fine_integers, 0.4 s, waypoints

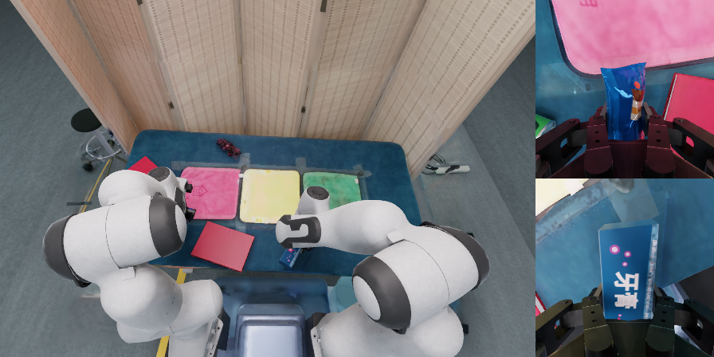R 288 -93 86, -17 9 -98, -46 -89 0, 46. L 367 369 87, 1 0 -100, -8 -100 0, 33. Camera -87 17 1123, 55 2 -84, 7 -100 2
28770,-9307,8585,-29924,7257,2938,4594,36750,36936,8668,-31388,1280,-131,3258

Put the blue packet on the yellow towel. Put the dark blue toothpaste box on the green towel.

41865,-17735,8644,-29984,6988,3115,606,45697,21830,8609,-31187,-3651,48,3266
